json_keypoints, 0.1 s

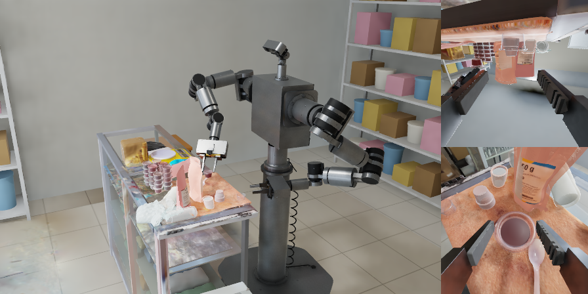R 384 27 105, 39 62 -67, 84 -54 -1, 47. L 225 208 57, 97 -24 -6, 24 97 0, 55. Camera 952 1736 877, -32 -88 -34, -94 35 0
{"right": {"points": [336.2, -47.4, 185.8, 355.4, 45.6, 105.1, 411.8, 9.3, 104.6]}, "left": {"points": [108.9, 235.8, 64.0, 234.2, 243.8, 57.1, 216.5, 171.2, 56.9]}}

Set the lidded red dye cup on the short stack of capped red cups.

{"right": {"points": [388.2, -69.3, 214.9, 408.6, 22.6, 134.2, 461.3, -10.7, 133.7]}, "left": {"points": [109.0, 236.0, 63.9, 234.2, 243.7, 57.0, 216.6, 171.7, 56.7]}}
